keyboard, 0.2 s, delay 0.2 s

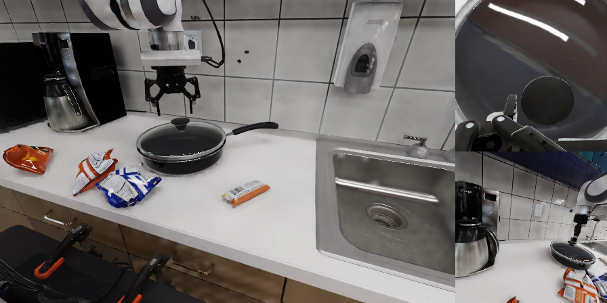R -153 213 632, 1 100 -1, -97 1 -23, 88. Camera 361, 0 47 88, 100 0 0

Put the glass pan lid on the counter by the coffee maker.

> d1
